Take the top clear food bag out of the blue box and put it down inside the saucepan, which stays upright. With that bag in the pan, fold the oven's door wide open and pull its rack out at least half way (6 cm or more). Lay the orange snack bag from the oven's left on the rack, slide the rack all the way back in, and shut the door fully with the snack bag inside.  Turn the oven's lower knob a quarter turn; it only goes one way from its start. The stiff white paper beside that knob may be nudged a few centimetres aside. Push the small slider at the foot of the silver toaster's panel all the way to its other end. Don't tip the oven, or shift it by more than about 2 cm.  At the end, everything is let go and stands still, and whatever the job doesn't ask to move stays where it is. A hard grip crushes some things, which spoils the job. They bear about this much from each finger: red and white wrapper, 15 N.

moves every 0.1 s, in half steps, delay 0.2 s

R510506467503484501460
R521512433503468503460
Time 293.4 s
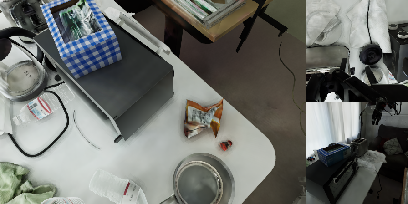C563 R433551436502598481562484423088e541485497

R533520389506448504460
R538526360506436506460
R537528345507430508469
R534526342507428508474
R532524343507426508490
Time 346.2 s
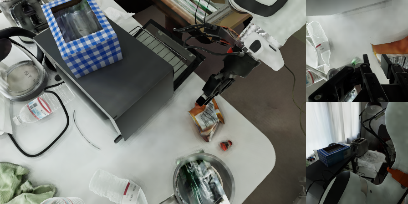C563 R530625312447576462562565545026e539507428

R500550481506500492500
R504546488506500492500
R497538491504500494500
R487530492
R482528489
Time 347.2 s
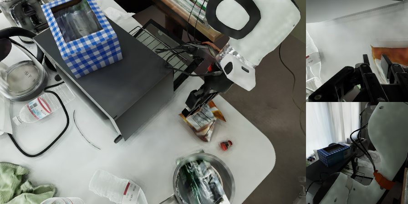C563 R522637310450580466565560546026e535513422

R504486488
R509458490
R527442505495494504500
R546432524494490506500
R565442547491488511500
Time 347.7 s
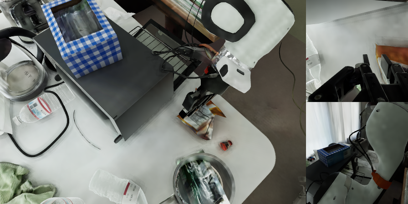C563 R521637309450580466566560546026e535513422

R578454566489488517500
R566470568488490515500
R562484568487490517500
R551492561487490517500
R544496554487492517500
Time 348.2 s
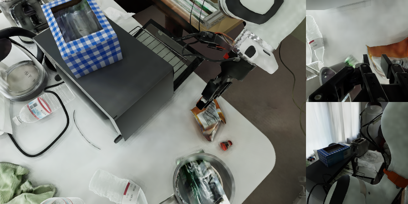C563 R534630314449574456557567547026e539507427

R532494544489494512500
R525494536491494511500
R519492529491494510500
R513492525491496510500
R512494523491498510500
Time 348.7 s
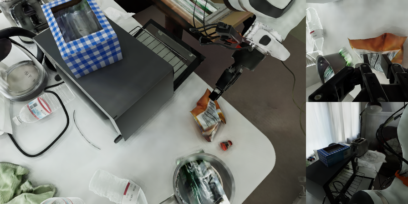C563 R543632321446567448548575546026e544506430

R510494522493498509500
R512494521492498507500
R511496519494498506500
R510498518494498506500
R505496515494498506500
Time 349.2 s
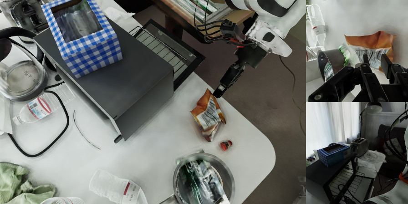C563 R546633323445562444543579544026e547505431

R502494512495500504500
R500494511
R496494508
R496492508
R496492508
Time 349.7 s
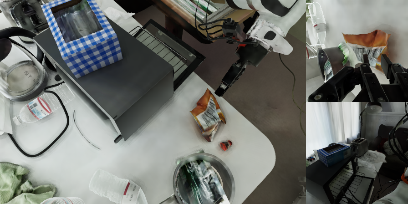C563 R547634324445560442541580544026e548505431

R498494507
R498494507
R499494504
R499494503
R498494501
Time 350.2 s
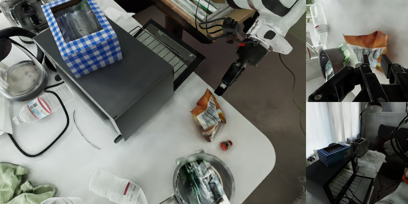C563 R547633325444559442541581543026e549505431

R498496501
hold
hold
hold
hold
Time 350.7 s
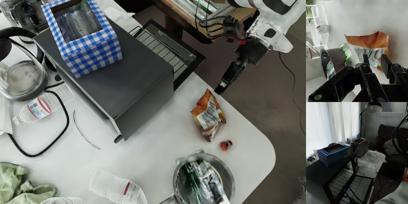C563 R547632325444559442541581542026e548505432

hold
R485484480508506493500
R468468462514512485500
R451458445520518478500
R443454429524518472500
R457466439519514476500
R462492439517512477500
R467518442517514477500
R471538442518512479500
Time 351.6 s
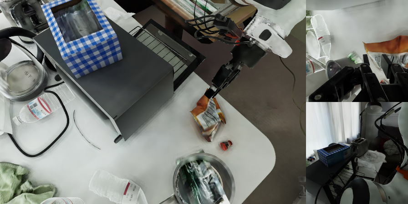C563 R535623317445570455555571544026e542504432

R472554438518510479500
R483562445513506483500
R491566456510504486500
R499562466507502489500
R502558476506500492500
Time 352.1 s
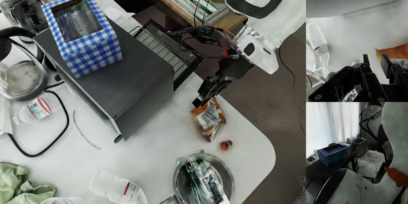C563 R528626312448577463563564545026e538507428

R497550480504500492500
R489544481504500492500
R485540480502500493500
R482536479500500494500
R484534478500498494500
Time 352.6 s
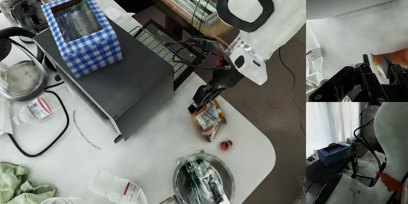C563 R526633311449579466564562546026e537511424

R488534477
R490534478
R490534478
R492532477
R494528477
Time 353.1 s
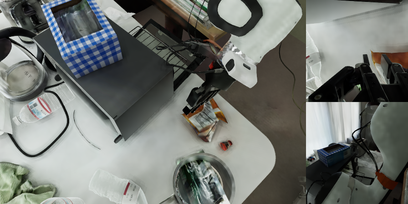C563 R523636311450579466565561546026e536512423

R498522475
R500520475
R502518474
R501516478
R500514483
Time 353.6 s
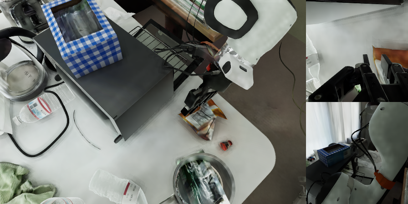C563 R522638311450580466565560546026e536513422

R501510491
R503504497
R505500502
R504498505
R504498505
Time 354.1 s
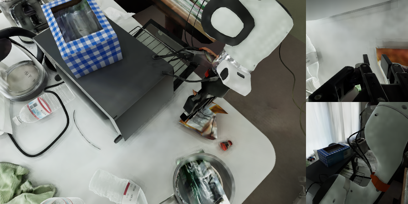C563 R522640308451580465565560546026e535515420

R502498506
R500498506
R498498505
R498498505
R498498505
R498498505
R501496508
R501494510
R502494512
R503492514
R503490516
R505488515
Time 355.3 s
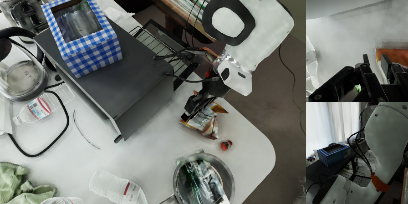C563 R523640308451580465565560547026e535515420

R505488515
R505486515
R505486513
R505486513
R504484511
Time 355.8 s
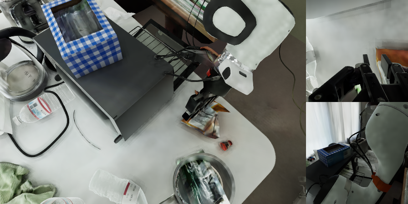C563 R524640309452580465565559547026e535515420

R503484509
R503484509
R501484510
R501484510
R500484511
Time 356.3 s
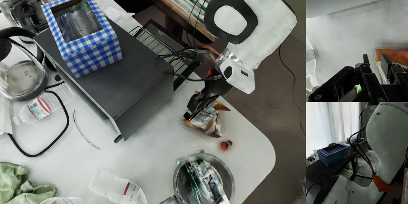C563 R525640309452581465565559547026e535515421

R499484509
R499484509
R499484509
R499484509
R499486509
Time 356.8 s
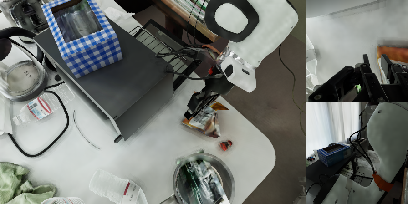C563 R525638309452580465565559547026e535514421

R499488509
R499490509
R499492509
R501492508
R500494506
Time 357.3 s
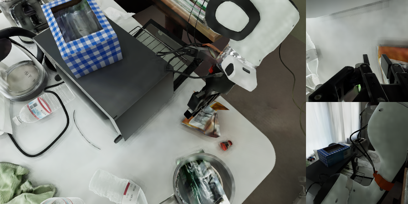C563 R525637309452580465565560547026e535513422

R501496504
hold
hold
hold
hold
